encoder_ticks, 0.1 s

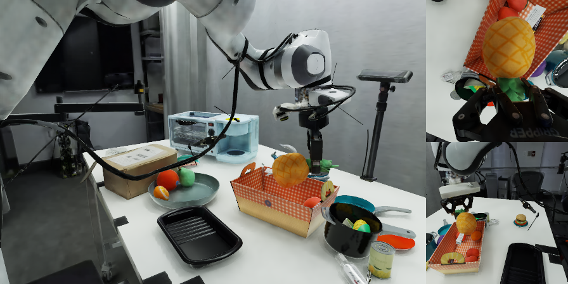R joints 4 35 -4 -85 -3 123 56, 725 -4 165, 5 -8 -100, 80 60 -1, 48. Camera 91 -381 421, 59 77 -25, 79 -61 -2
2096,2449,2001,1084,2016,3447,2681,48

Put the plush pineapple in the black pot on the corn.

2086,2409,1998,1106,2019,3390,2661,8
